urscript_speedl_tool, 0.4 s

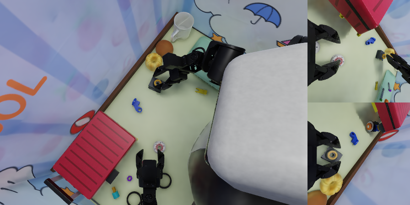R 8 783 265, -65 75 -6, -13 -3 99, 45. L -15 804 -49, 1 76 65, 100 0 -1, 59. Camera 871, 0 98 21, 100 0 0

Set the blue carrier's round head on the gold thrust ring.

speedl(in_tool([0.076, -0.070, 0.064, -0.21, 0.60, 0.18]), a=5) # right
rq_move(145) # right
speedl(in_tool([0.000, 0.000, 0.000, 0.00, 0.00, 0.00]), a=5) # left
rq_move(89) # left
